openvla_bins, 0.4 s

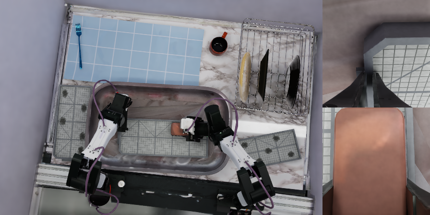R 101 96 1469, -84 3 55, 5 -99 12, 52. L -178 87 1480, 1 5 100, 100 4 -1, 7. Camera 1505, 0 -14 -99

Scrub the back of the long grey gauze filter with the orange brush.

123 133 126 127 129 128 39 128 128 128 128 128 128 0
